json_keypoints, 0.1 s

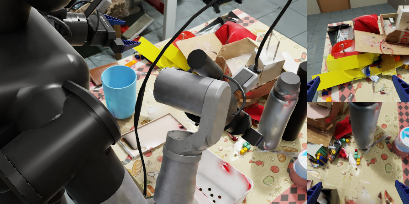R 413 -192 206, 68 10 -72, 10 -99 -5, 103. L 409 244 219, 94 -13 -32, -16 -98 -8, 103. Camera -103 -550 875, 42 56 -71, 80 -60 0
{"right": {"points": [331.1, -204.6, 292.4, 406.6, -130.9, 208.3, 419.2, -253.5, 202.7]}, "left": {"points": [296.4, 260.0, 257.3, 398.9, 183.6, 214.3, 419.0, 305.0, 223.5]}}

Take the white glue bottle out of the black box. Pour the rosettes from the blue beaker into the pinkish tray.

{"right": {"points": [324.7, -194.4, 308.5, 391.3, -124.1, 214.5, 402.3, -246.9, 211.4]}, "left": {"points": [263.1, 284.5, 245.0, 367.2, 204.7, 213.2, 390.9, 324.8, 228.8]}}
